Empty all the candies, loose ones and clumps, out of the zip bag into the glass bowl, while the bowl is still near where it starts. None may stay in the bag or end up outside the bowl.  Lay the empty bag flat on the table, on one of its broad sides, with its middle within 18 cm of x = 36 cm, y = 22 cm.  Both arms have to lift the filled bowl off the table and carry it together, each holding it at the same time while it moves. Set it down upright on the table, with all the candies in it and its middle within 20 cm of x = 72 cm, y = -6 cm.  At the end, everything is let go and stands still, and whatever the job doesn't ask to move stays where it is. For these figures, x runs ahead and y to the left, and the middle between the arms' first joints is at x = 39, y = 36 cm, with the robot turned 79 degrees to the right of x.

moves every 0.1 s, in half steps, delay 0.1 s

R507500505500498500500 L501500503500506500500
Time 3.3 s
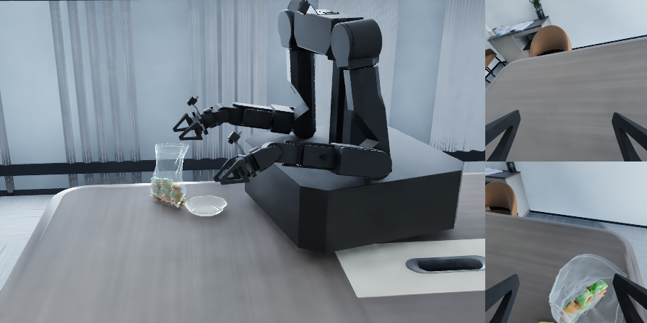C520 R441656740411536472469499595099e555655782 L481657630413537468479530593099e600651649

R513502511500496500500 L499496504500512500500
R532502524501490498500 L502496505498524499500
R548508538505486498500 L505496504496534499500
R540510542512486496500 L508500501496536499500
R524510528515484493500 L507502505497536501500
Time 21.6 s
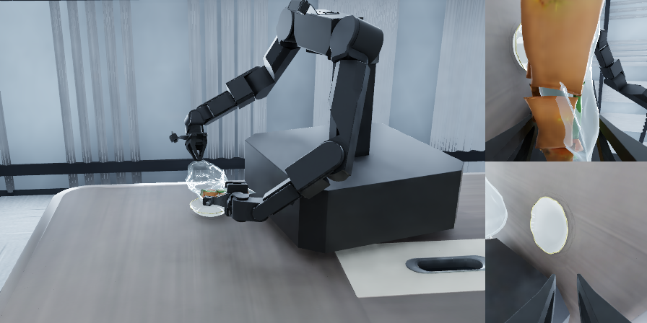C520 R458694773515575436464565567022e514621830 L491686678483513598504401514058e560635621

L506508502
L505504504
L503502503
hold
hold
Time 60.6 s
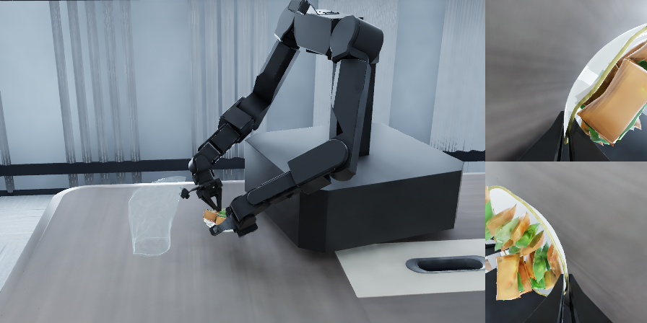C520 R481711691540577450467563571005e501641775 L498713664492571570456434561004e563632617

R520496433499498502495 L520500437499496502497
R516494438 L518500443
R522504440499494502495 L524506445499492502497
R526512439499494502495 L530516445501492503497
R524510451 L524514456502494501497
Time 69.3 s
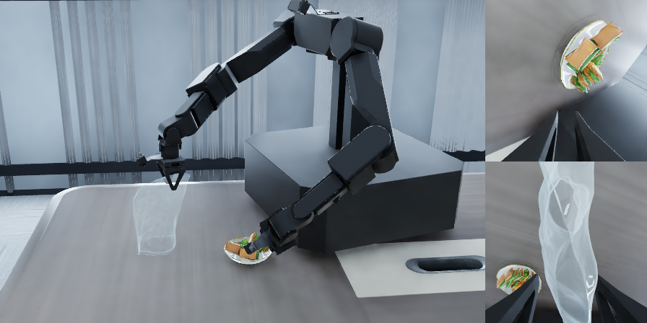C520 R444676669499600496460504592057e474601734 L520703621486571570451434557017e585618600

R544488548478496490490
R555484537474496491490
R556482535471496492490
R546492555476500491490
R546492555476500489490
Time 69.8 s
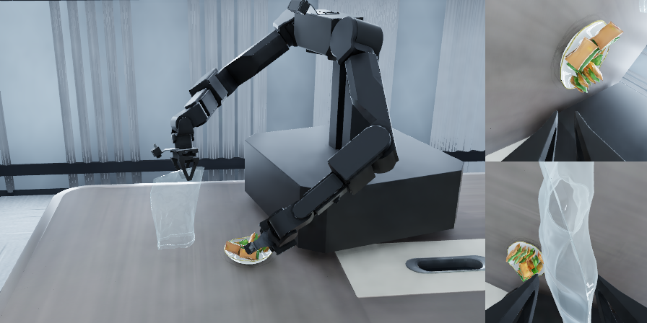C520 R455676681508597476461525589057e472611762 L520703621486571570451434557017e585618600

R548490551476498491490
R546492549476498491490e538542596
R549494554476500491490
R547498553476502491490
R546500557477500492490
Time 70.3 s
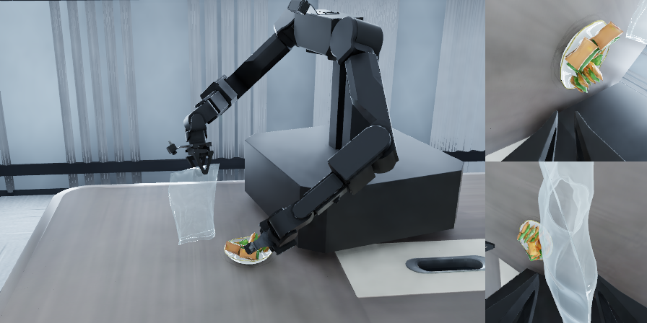C520 R468677693517589457465546581057e481621784 L520703621486571570451434557017e585618600

R542500555477500494490
R544504556477500492490
R547510559480502491490
R543512558479502493490
R544512556479500493490
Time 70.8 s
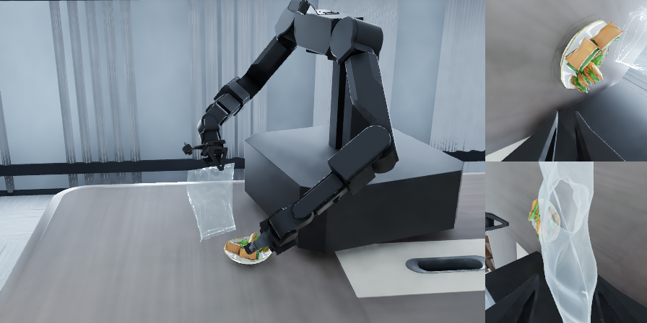C520 R481680704524576439469565569057e494627804 L520703621486571570451434557017e585618600

R545516559482502491490
R543516558482502491490e561502562
R543516558482502491490e560500558
R539524557482504491490
R536534560484502492490
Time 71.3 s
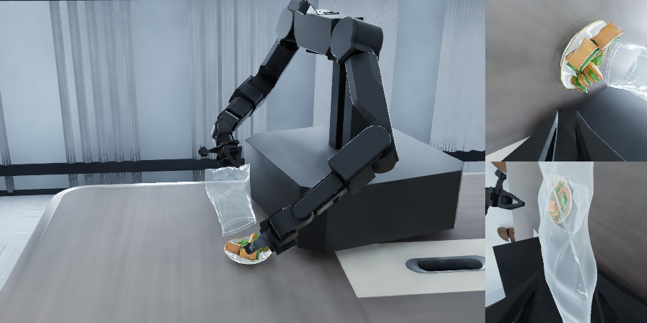C520 R495683715530559425475581553057e509629818 L520703621486571570451434557017e585618600

R521534554492504493490
R504538536499504496490
R489534517
R485522507502502501518
R491508501502502501518
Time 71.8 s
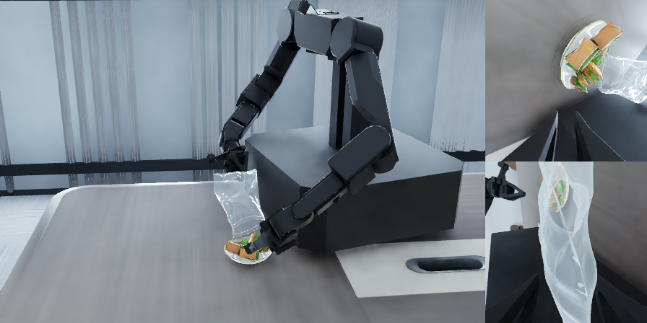C520 R500691723532552421479585548057e515628823 L520703621486571570451434557017e585618600

R492502497502502501517
R495498496
R495498496
R495498496
R495498496
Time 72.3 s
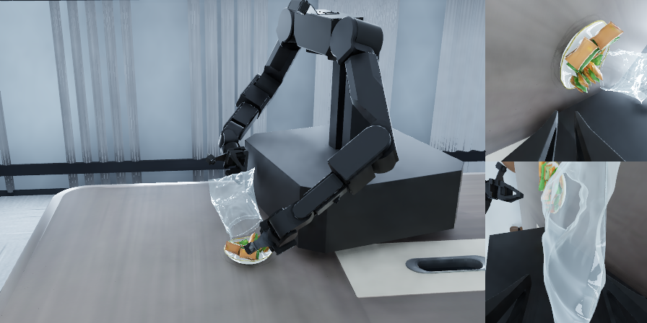C520 R500692724531553421479585549074e515629823 L520703621486571570451434557017e585618600

R492502504499500502507
R492510510499500502507
R486526527500500500518
R479540539502500501515
R476556544504502499512
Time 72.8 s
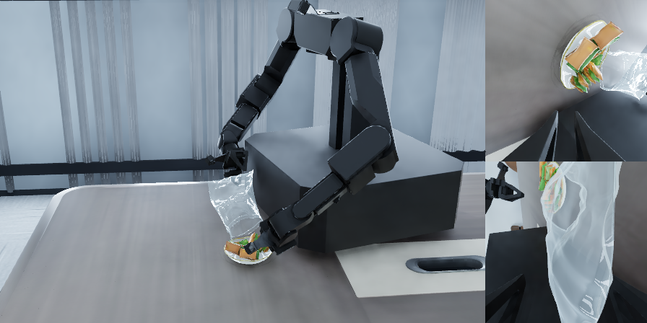C520 R499694726532551420478586547090e515629822 L520703621486571570451434557017e585618600

R476560542504502499505
R478562537
R476558532
R473552527e501520475
R477548524e499520472
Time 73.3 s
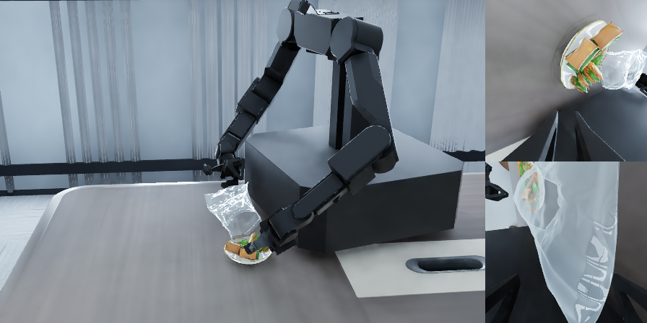C520 R496707735532552421479585548097e515631819 L520703621486571570451434557017e585618600

R478542520
R480544525
R471526532
R468510537
R468498542
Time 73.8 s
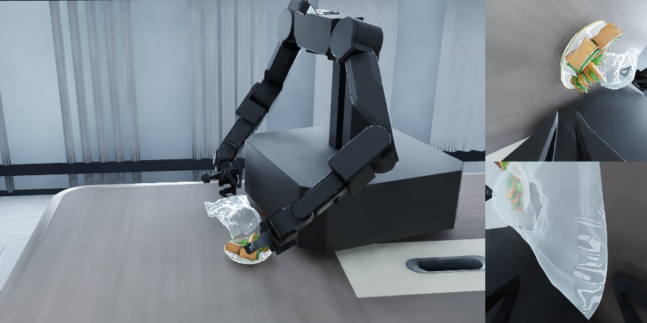C520 R494716740532552421479585548097e515635815 L520703621486571570451434557017e585618600

R464496547
R457470555
R454446564503504503500
R459410562
R472390547
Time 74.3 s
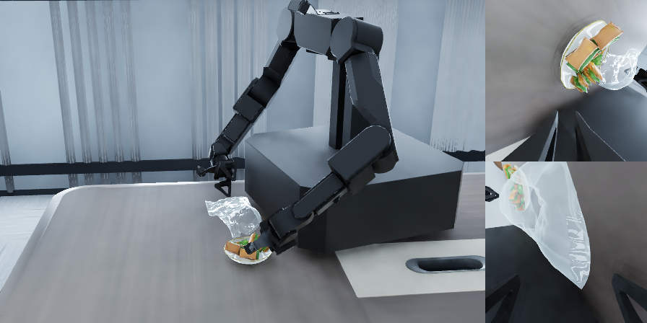C520 R488711750531553421480585549097e514630820 L520703621486571570451434557017e585618600

R496424524
R504466508e513486522
R504494495e512506502
R506498494
R506498496
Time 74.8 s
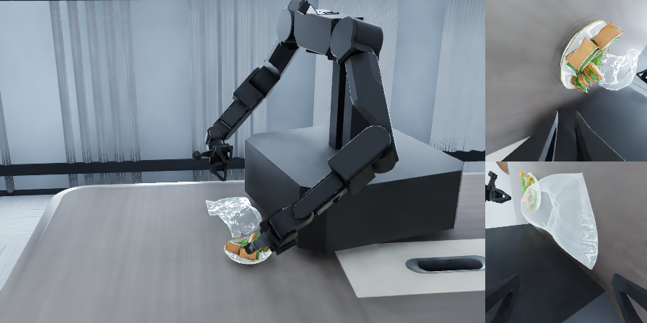C520 R485699755531553421479585549097e515623829 L520703621486571570451434557017e585618600

R504498499
hold
hold
hold
hold
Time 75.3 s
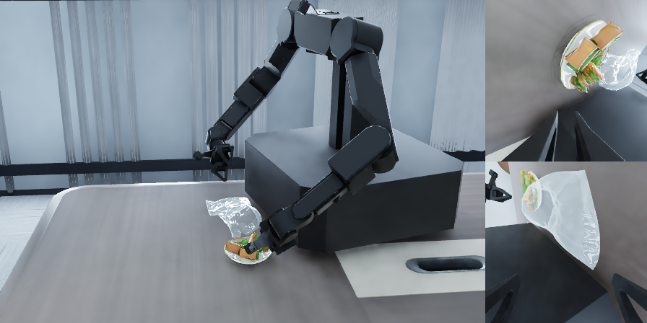C520 R486699754531553421479585548097e515623829 L520703621486571570451434557017e585618600

hold
hold
hold
hold
hold
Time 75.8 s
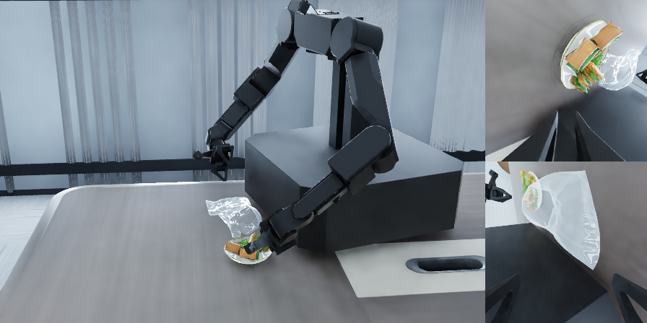C520 R486699754531553421479585548097e515623829 L520703621486571570451434557017e585618600

hold
hold
hold
hold
hold
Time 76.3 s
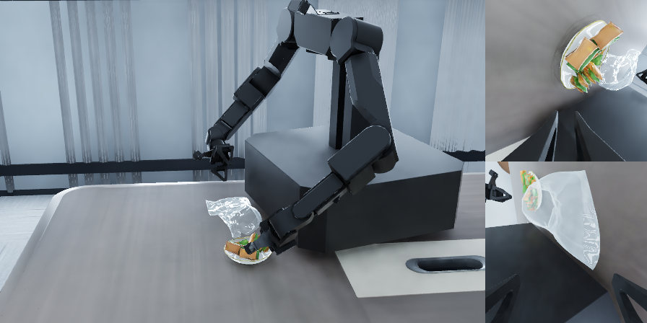C520 R486699754531553421479585548097e515623829 L520703621486571570451434557017e585618600

done
